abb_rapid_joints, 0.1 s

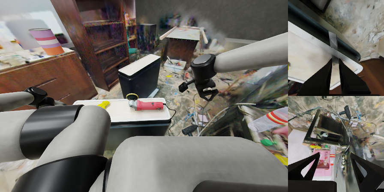R joints -112 48 -108 -119 -8 68 -91, 371 -269 912, -11 -58 -81, 98 -17 -1, 89. L joints 3 104 -11 -94 -45 -55 -27, 334 526 692, 0 1 -100, -62 79 1, 18. Torso joints 478. Base. Camera 63 61 1202, 70 -1 -71, 0 -100 1
T_ROB_R: MoveAbsJ [-111.6,48.4,-107.6,-118.6,-7.7,67.8,-91.3], vmax, fine, tool0;
T_ROB_R: g_MoveTo 89.1;
T_ROB_L: MoveAbsJ [2.9,103.5,-10.8,-93.6,-44.8,-55.0,-27.1], vmax, fine, tool0;
T_ROB_L: g_MoveTo 18.0;
Set_torso [478.4];
Set_base [0.0,0.0,0.0];

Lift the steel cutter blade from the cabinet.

T_ROB_L: MoveAbsJ [2.8,103.9,-11.4,-94.3,-44.8,-54.0,-26.6], vmax, fine, tool0;
T_ROB_L: g_MoveTo 11.0;
